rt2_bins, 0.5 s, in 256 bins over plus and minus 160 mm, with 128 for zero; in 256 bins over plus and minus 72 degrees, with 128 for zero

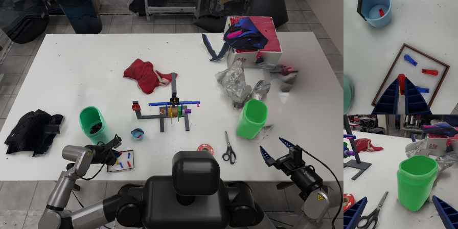R 244 -418 245, 90 35 -28, 37 -93 2, 102. L 270 342 69, 31 -39 -87, -78 -63 1, 9. Camera -125 43 1157, 51 0 -86, -1 -100 -1

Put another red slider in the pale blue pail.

0 128 128 128 128 128 128 0 130 127 128 128 128 128 255
